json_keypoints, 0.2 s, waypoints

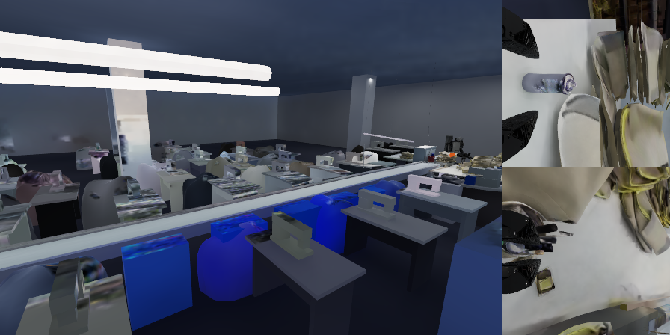R 578 -423 134, 35 -68 -64, -89 -46 0, 18. L 225 491 94, 95 -6 -30, -6 -100 0, 70. Camera 5517 -7418 1355, -95 23 -21, 23 97 0
{"right": {"points": [535.9, -341.7, 210.7, 595.2, -414.4, 133.5, 561.4, -432.1, 133.6]}, "left": {"points": [111.2, 498.4, 129.9, 222.5, 446.2, 93.8, 228.3, 535.7, 93.7]}}

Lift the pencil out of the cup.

{"right": {"points": [539.4, -348.3, 206.2, 598.4, -421.5, 129.3, 565.4, -438.7, 129.4]}, "left": {"points": [111.1, 498.2, 129.8, 222.3, 445.9, 93.3, 228.1, 535.9, 93.5]}}
